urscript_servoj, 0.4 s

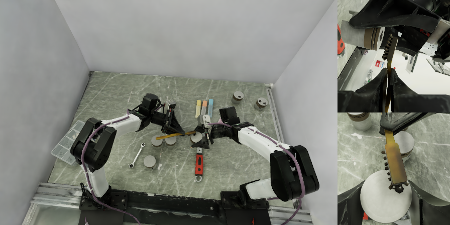R joints 16 84 43 -17 -64 -56, 244 -90 108, -2 93 -36, 100 2 1, 55. L joints -30 108 62 8 69 -67, 254 -36 163, -21 -95 -21, 15 -25 96, 6. Camera -109 26 901, 53 0 -85, -1 -100 0
servoj([0.2772, 1.4667, 0.7474, -0.2936, -1.1230, -0.9698]) # right
rq_move(96) # right
servoj([-0.5196, 1.8877, 1.0904, 0.1405, 1.2029, -1.1665]) # left
rq_move(237) # left

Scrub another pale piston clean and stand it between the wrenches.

servoj([0.2749, 1.4632, 0.7486, -0.2971, -1.1173, -0.9719]) # right
rq_move(214) # right
servoj([-0.5506, 2.0830, 1.1966, 0.3009, 1.2961, -1.2724]) # left
rq_move(255) # left
